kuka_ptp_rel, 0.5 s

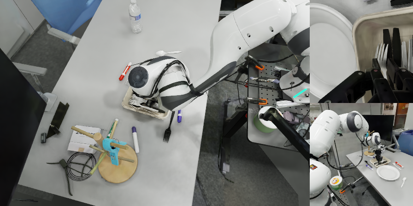R joints 31 51 -11 -83 -10 118 44, 629 183 43, -11 -37 -92, 24 89 -38, 20. Camera 536 660 893, 10 -45 -89, -98 -21 -1

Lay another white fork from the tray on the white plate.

PTP_REL {A1 -0.03, A2 0.07, A3 -0.06, A4 -0.78, A5 -0.04, A6 0.82, A7 0.09}
GRIP(20.9)
